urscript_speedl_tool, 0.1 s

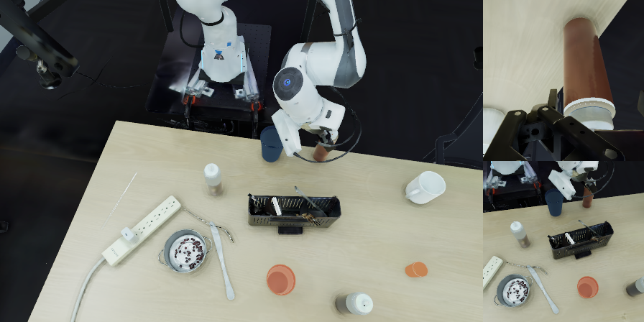R 264 770 491, 48 86 15, -27 -2 96, 82. Camera 893, 0 89 46, 100 0 0

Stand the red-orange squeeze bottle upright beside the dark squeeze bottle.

speedl(in_tool([0.002, 0.000, -0.005, 0.00, 0.00, 0.00]), a=5)
rq_move(17)
